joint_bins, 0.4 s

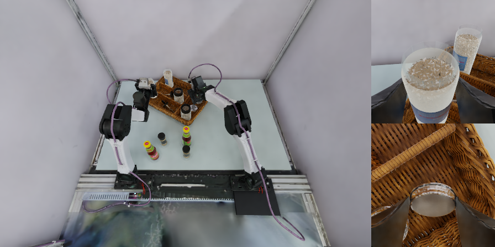R joints 28 142 119 -28 10 -4, 547 -52 41, 63 14 -76, 42 -89 19, 58. L joints -5 120 58 67 -1 1, 563 261 162, 99 -7 11, -7 -100 0, 59. Camera -119 10 848, 50 3 -87, 1 -100 -2

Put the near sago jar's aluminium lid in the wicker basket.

128 128 126 130 128 128 52 128 133 126 129 128 128 52
